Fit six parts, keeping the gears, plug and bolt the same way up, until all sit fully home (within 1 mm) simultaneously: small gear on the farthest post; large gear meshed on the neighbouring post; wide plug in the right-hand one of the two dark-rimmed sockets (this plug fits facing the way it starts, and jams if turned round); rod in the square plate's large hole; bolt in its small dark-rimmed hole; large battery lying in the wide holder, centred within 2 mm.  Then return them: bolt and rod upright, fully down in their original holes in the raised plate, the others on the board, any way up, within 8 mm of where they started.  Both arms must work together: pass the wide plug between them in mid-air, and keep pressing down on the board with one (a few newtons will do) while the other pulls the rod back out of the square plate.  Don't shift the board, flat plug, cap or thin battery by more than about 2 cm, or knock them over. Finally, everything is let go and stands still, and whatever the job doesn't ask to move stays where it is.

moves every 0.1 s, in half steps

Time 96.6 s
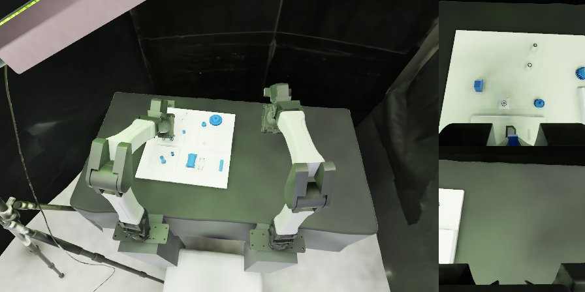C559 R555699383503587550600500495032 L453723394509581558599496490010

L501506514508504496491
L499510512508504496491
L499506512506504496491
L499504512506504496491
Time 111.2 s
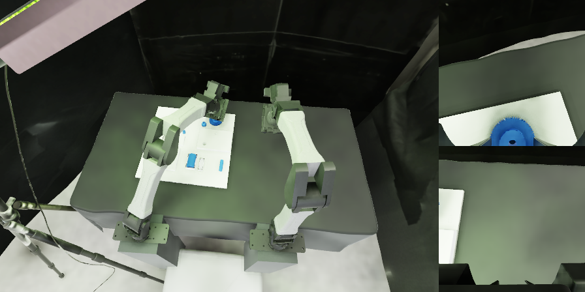C559 R555699383503587550600500495032 L502728423520579558594500467054

L500498500500500500460
L500498500502500500460
L500498502502500498461
L500498502502500498471
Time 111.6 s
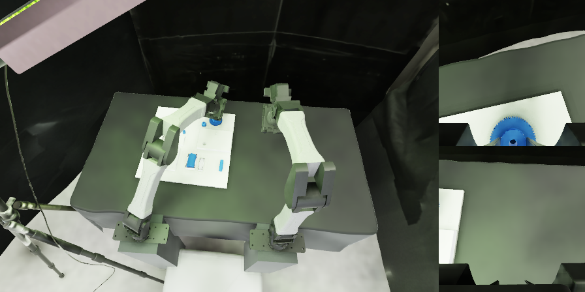C559 R555699383503587550600500495032 L502728423520579558595500467030

L502498500502500498471
L504498500502500498471
hold
hold
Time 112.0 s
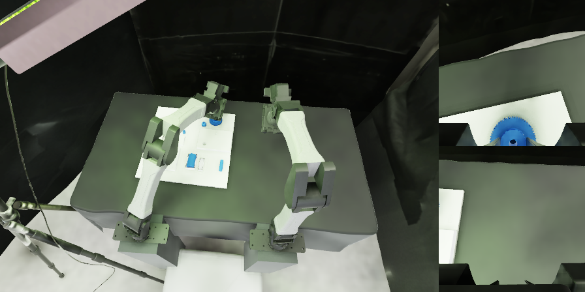C559 R555699383503587550600500495032 L502728423520579558595500467030

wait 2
L498488502
L494478504
L494452504
L498426502
L472414499
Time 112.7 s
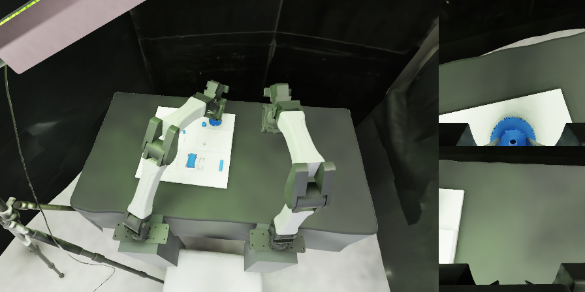C559 R555699383503587550600500495032 L501726422519580557595500467030

L450406505
L440416503
L420420502506502498490
L414426502508504498490
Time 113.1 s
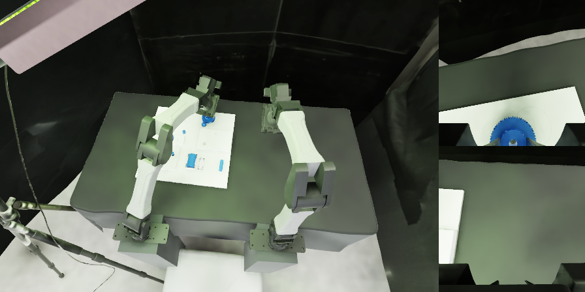C559 R555699383503587550600500495032 L491722422516582555596501471030

L412434498508508496490
L440438505512508495490
L444438511514510493490
L445436517518510493490
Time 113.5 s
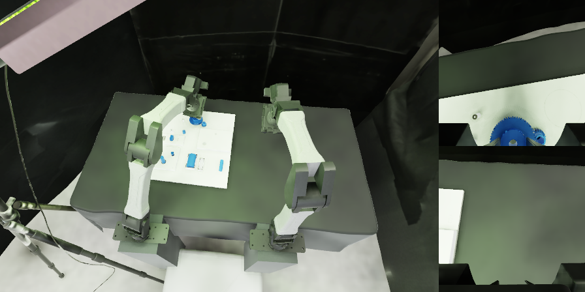C559 R555699383503587550600500495032 L478723419514584552596502471030

L449434517520510491490
L441434523520508491490
L447436527522508493490
L457438526522510493490
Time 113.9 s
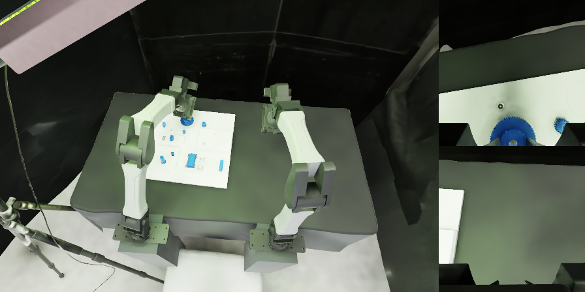C559 R555699383503587550600500495032 L467723418515584552596501471030

L477438523520510493490
L491446522520510493490
L499454524520508493490
L499460522520508493490
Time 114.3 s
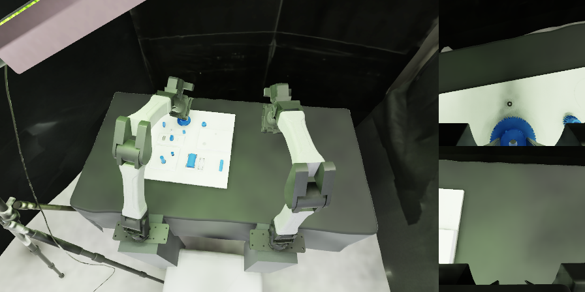C559 R555699383503587550600500495032 L465723419516583553595500470030

L497464522518508495490
L495470520516506495490
L493476520514506495490
L493480516512504495490
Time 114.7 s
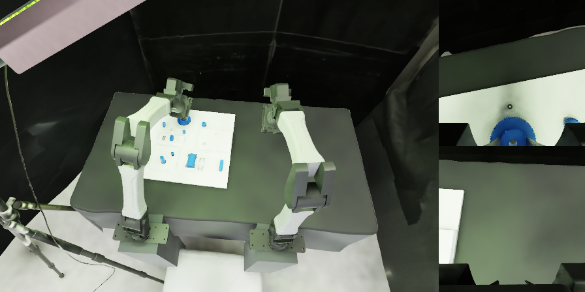C559 R555699383503587550600500495032 L465723420518581556595500469030

L491484514510504498490
L491484512508504498490
L493484510506504498490
L493484510504504498490
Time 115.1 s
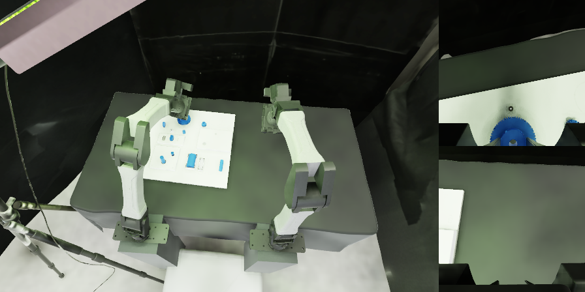C559 R555699383503587550600500495032 L465723420519580557595500469030

L493484510504504500490
L493484510504504500490
L493484510504504500490
L494484508
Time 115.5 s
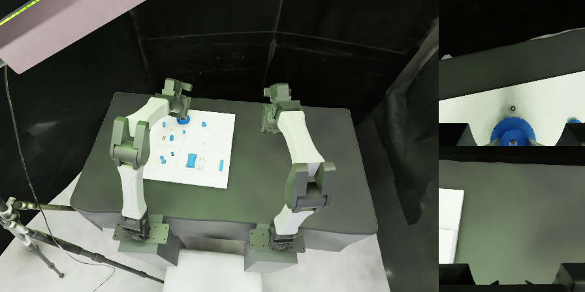C559 R555699383503587550600500495032 L463723420519580557595500468030

L498484508
L504484506
L506484506
L506484506
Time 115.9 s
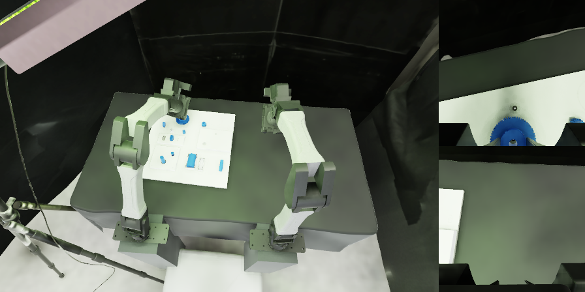C559 R555699383503587550600500495032 L463723421520580557594500467030

L504486506
L504488506
L502492502
L502496500
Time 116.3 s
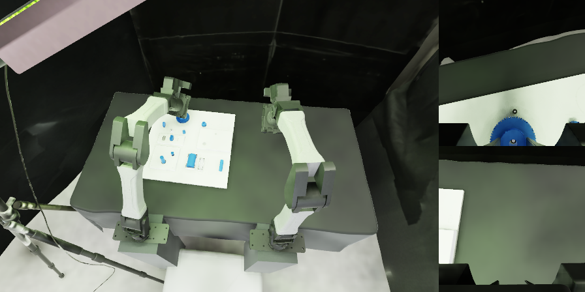C559 R555699383503587550600500495032 L463722422520579558594500467030

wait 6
L502504500
L500510498
L500516498498500500490
L500520498496498500490
L500520498
L500520498
L500520498
L500520498
L498520498
L498520498
L498520498
L500518498
L500512498
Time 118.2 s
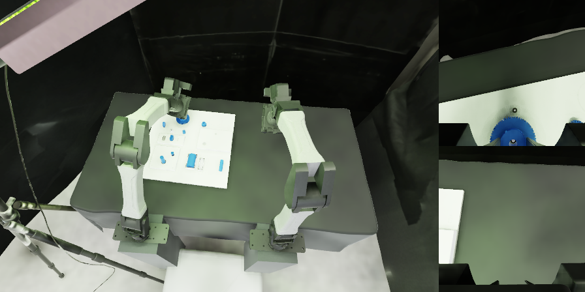C559 R555699383503587550600500495032 L463724421520580557594500467030

L500506498
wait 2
L498508500
L500512498504500500490
L500516500
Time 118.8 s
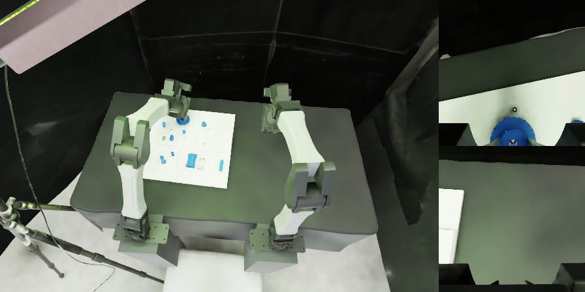C559 R555699383503587550600500495032 L463726421520580557595500467030

L500516500
L500510500
L500512500
L500508500
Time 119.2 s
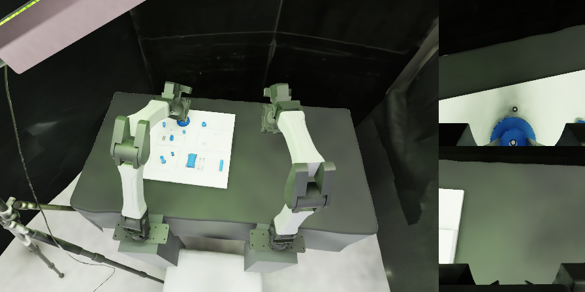C559 R555699383503587550600500495032 L463728421520579558595500467030

L500504500
hold
hold
hold
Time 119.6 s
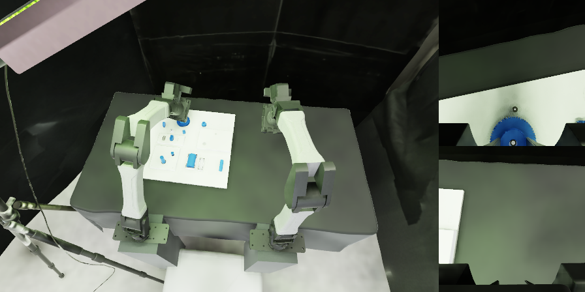C559 R555699383503587550600500495032 L463728421520579558595500467030

hold
L500498500500500500523
L500496500500502500523
L500496500500502500522
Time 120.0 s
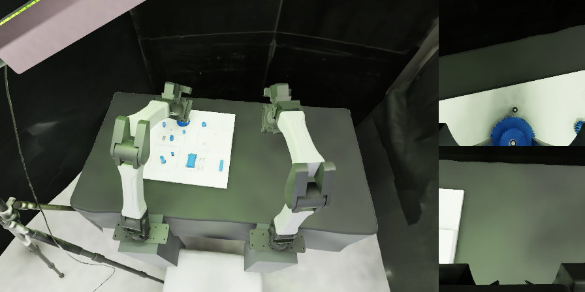C559 R555699383503587550600500495032 L463728421520579558595500467051

L500496500
L500482500502500500500
L500470502506500500500
L500458504508500500500
L500446504510500499500
L514434497504500500500
L526422491496500500500
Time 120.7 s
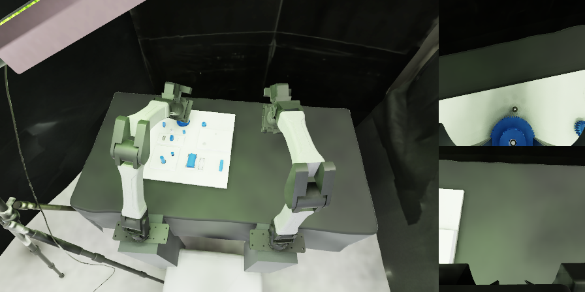C559 R555699383503587550600500495032 L463727420520579557595500468052

L549420488494500500500
L574426488
L583450478496500502500
L580474468490498504500
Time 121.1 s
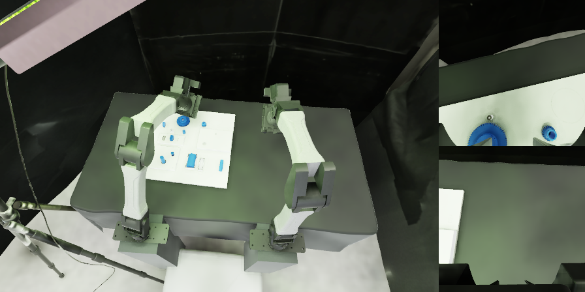C559 R555699383503587550600500495032 L476719420523579557594498465052

L547480478490494506500
L535486486492492506500
L529492489492492506500
L529496487490492506500
